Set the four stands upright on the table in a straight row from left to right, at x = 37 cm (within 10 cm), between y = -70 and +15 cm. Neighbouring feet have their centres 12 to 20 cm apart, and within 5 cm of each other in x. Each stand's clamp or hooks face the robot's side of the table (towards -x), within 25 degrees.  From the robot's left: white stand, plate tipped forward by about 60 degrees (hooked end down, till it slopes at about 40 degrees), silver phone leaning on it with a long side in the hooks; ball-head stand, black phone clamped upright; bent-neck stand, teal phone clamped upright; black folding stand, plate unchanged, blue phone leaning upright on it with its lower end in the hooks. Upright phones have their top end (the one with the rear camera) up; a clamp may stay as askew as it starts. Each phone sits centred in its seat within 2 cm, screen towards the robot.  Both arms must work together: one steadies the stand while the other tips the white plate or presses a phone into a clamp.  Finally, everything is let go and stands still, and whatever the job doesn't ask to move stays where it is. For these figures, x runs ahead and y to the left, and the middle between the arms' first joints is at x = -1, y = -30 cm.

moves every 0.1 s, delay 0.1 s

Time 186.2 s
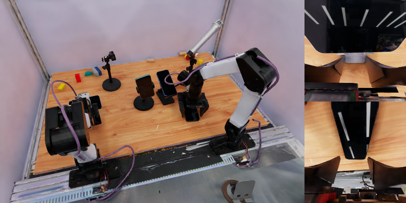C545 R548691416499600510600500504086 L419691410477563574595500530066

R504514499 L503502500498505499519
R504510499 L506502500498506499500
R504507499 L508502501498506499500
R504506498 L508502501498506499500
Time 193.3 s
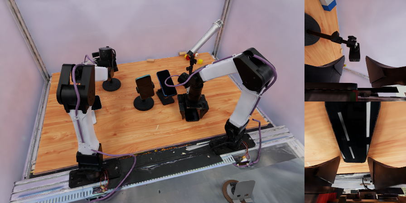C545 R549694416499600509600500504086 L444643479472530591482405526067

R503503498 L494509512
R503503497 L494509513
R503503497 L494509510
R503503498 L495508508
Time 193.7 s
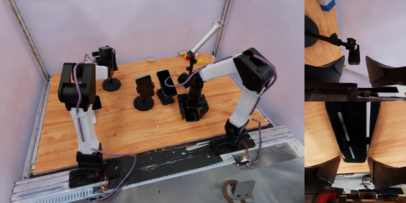C545 R549694416499600509600500504086 L443643482472530591482405526067

R503503498 L496507505
R503503498 L496506504
R503503498 L496506504
R503503498 L496507504
R503503497 L497506504
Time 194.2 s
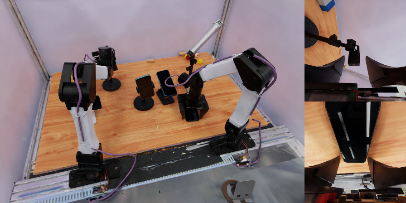C545 R549694416499600509600500504086 L443644483473530591482405526067

R503503498 L498505503
R503503498 L500502501
R503503498
R503503498
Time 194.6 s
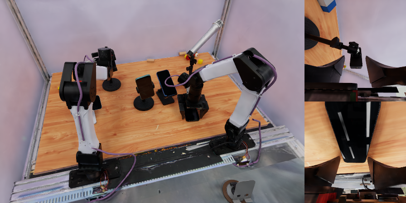C545 R549694416499600509600500504086 L442645483473530592482405526067

R503503497
R503503498
R503503498
R503503498500499500460 L498501499
R503503497500499500460 L497501498
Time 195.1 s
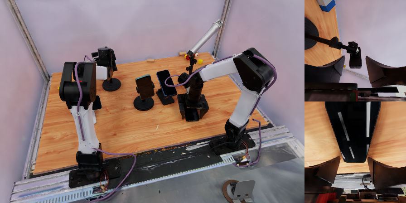C545 R549694416500600509600500505074 L442645483473530592482405526067

R501501498500499500460 L497501498500500500460
R501501498500500500460 L498501498500500500460
R501501498499500500460 L499501498500501500460
R501501498499500500460 L500501498500500500466
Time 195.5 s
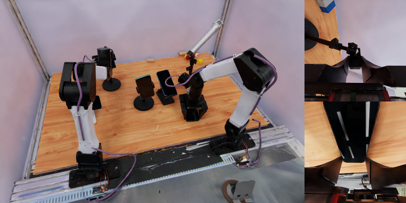C545 R549694416500600509600500505072 L441645483473530592482405525035

R501501498 L500501498500500500465
R501501498 L500501498500500500465
R501501498 L500501498
R501501498 L500501498
R501490498 L500501498
R501480498 L500501498
R500469499 L500501498
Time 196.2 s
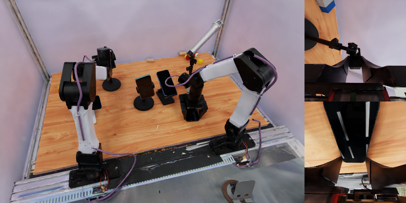C545 R550694415500600509600500505072 L441645483473530592482405525035

R499459499501500501490 L500501498
R498452497508498507490 L500491498
R499451492514497511490 L500481498
R495457486518494515490 L501471497
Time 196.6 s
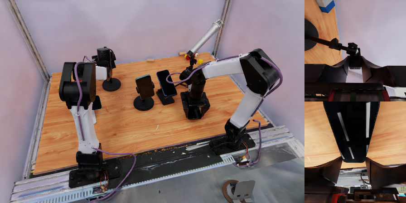C545 R551686414499599510600501505072 L441645483473529592482405525035

R492468482519492515490 L501461496
R483478484519490515490 L507451485500504500490
R476482489519491515490 L512442475502507500490
R467481496521492518490 L520435459505511499490
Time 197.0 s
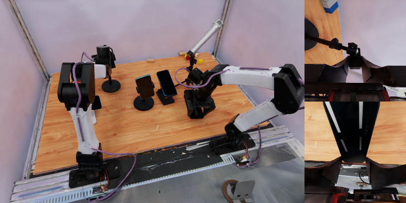C545 R550678405482595526597514518072 L442644479475538589483408534035

R461478501523493521490 L526429449509514498490
R458475502524493523490 L532430442511516498490
R456472503524494524490 L536435441511517498490
R454469502524494526490 L537442441511518498490
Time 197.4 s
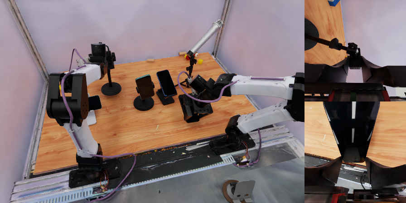C545 R544677402467587536592522532072 L446634464485539591485408536035

R452466501523494527490 L539449440510520498490
R452463499523495528490 L537454438509520498490
R451459497523495529490 L535456437508521499490
R451456494523495531490 L529460435508520500490
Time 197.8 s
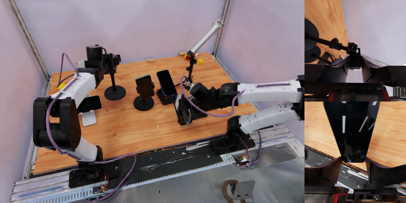C545 R533675397447571546581528551072 L456625442503537593490408537035

R452452492522496532490 L524465433507520501490
R452448489521496533490 L523475431506521502490
R451444487520496534490 L525484431504522502490
R450441484520496535490 L531495436503525501490
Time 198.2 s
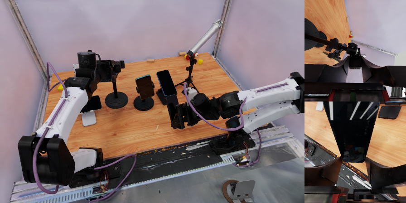C545 R525673392432554549570531564072 L461620422517535592497407536035

R450439481520496535490 L537502442502527499490
R452436479518496536490 L544507454502529498490
R455434477516496536490 L550509463503531497490
R460433478514496536490 L555507474505532496490
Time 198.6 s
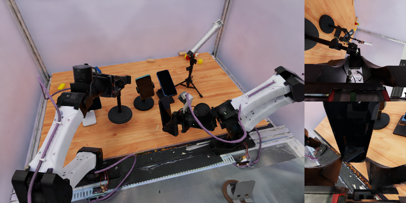C545 R513668385418532548556528578072 L468626405536539585506408540035

R464430479512496537490 L556504482507532495490
R472434485509497535490 L553499495511529494490
R479440490506497532490 L551494507515527492490
R487444494502498528490 L541490513517521492490
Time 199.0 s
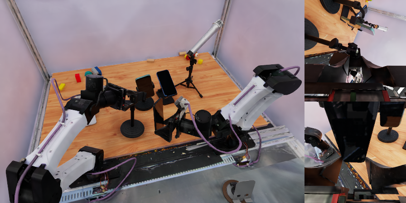C545 R504664379411511544546523586072 L483639397559544568517411543035

R491449495499499524490 L531488515517516492490
R493455495497499519490 L520487510516511493490
R494463495497499516490 L514494505513508494490
R495470495497499513490 L510497503510506495490
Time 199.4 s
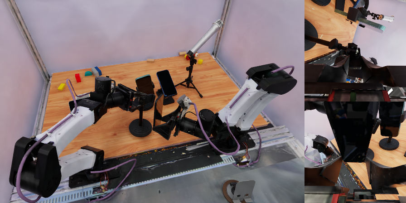C545 R503658379410499544542525587072 L490644400569537562518408535035

R495471495497499512490 L508499502507504496490
R495475495497499510490 L507502502504503498490
R496480495497499508490 L506505501502502498490
R496484496498499506490 L505505501
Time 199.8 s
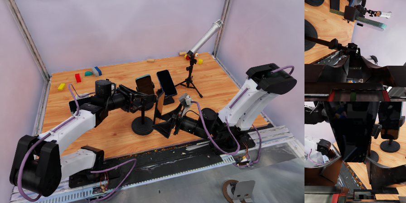C545 R502654379410493543540528587072 L491644401572531562516405528035

R496487497498500505490 L504504501
R497490499499500503490 L504504501
R499495499 L504503500
L504503500
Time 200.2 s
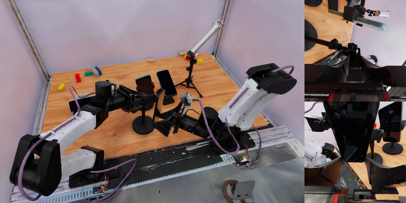C545 R501650378410489543538532587072 L491645401572529563515405527035

R500502500 L504503500
R500503500 L503503500
R500504500 L502503500
R500504500 L501503499
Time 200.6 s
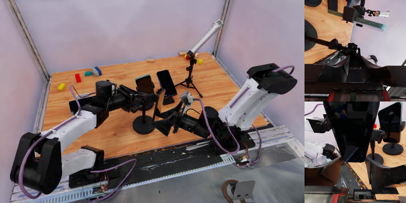C545 R501649378411489543538532587072 L492645401573529563515405527035

R500504500 L501503499
R500503500 L501503499
R500503500 L500503499
R500502500 L500503499
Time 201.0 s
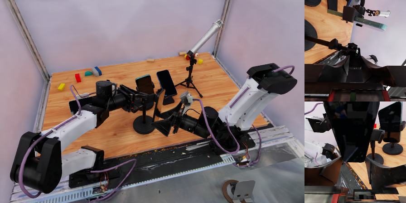C545 R501650378410490543538531587072 L492645401573528562515405526035

L500503499
L500503499
L500503499
L500503499
R494501509499499500490 L500503499
R488502518498499500490 L499503499
R484503524497498500490 L499503499
